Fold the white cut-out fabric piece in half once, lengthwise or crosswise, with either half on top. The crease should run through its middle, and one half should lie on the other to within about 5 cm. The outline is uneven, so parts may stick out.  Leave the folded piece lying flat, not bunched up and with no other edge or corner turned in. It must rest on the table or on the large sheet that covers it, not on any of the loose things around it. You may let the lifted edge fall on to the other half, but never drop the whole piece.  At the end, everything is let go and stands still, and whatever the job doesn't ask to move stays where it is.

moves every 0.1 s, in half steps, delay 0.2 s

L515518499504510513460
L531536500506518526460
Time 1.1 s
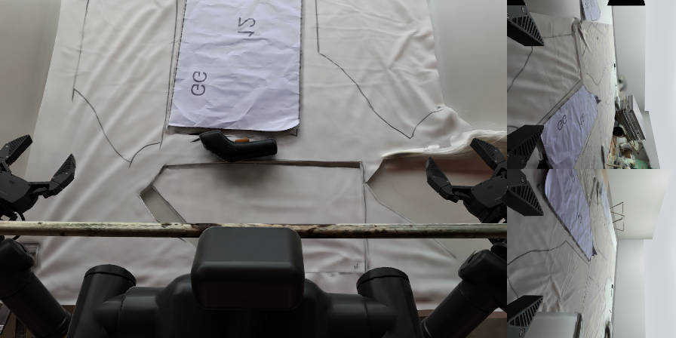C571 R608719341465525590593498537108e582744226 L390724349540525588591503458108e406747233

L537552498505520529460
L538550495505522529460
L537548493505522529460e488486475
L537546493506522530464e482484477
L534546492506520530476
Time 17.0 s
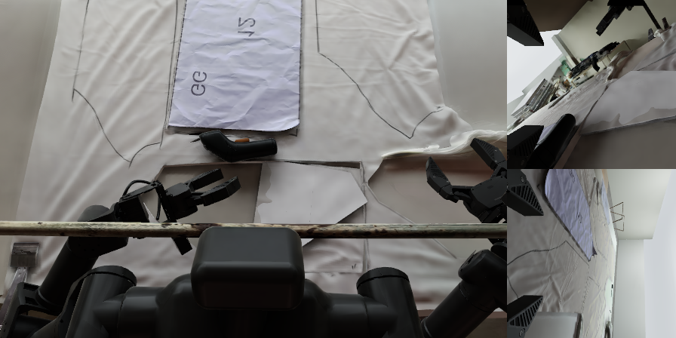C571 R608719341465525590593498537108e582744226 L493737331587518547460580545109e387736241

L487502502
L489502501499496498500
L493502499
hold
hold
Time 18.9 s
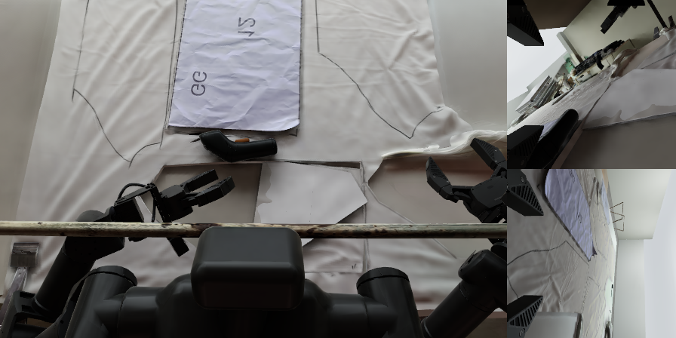C571 R608719341465525590593498537108e582744226 L490737331585517549459581543109e387735237

done
